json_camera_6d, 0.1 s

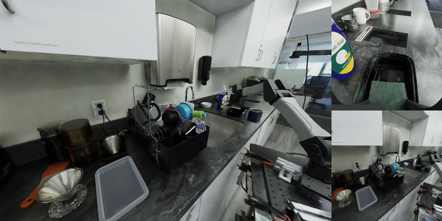R 667 -40 982, 56 19 81, 79 17 -58, 63. Camera 410, -1 -94 -35
{"arm": {"position": [0.667, -0.040, 0.982], "rotation": [0.251, -0.966, 0.052, 0.793, 0.175, -0.584], "gripper": 0.063}}

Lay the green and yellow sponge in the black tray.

{"arm": {"position": [0.675, -0.038, 0.992], "rotation": [0.264, -0.964, 0.028, 0.772, 0.194, -0.605], "gripper": 0.053}}
